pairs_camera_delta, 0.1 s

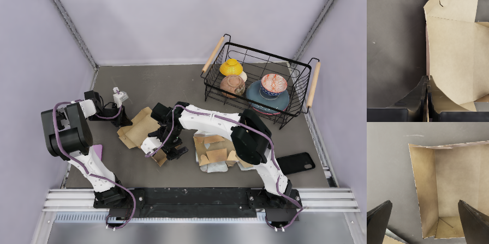R -60 120 830, -35 74 58, -65 -64 41, 91. L -254 0 938, 70 -1 71, 66 36 -66, 2. Camera 850, -4 -48 -87

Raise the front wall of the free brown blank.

R: position x=-12 y=+0 z=-2 rotation rx=+0.0 ry=-6.9 rz=-1.5 grip=+1 | L: position x=+4 y=+7 z=-1 rotation rx=-1.1 ry=+1.5 rz=-0.1 grip=-2
